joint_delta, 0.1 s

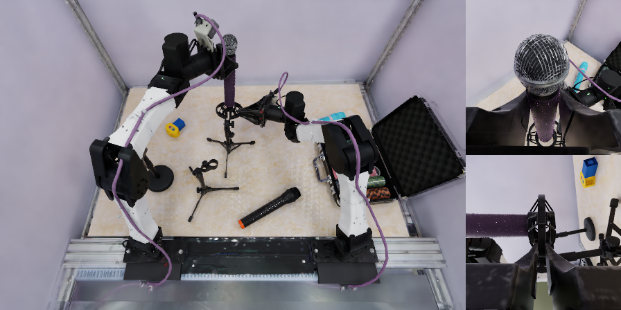R joints 19 126 74 47 -51 100, 452 11 175, 34 94 -5, -25 4 -97, 9. L joints -18 108 102 -3 30 -4, 513 48 346, 66 -74 -14, -72 -67 15, 41. Camera -109 18 862, 49 3 -87, 0 -100 -4

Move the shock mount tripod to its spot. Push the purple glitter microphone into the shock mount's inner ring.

R500500500500500500491 L501497475515502501489
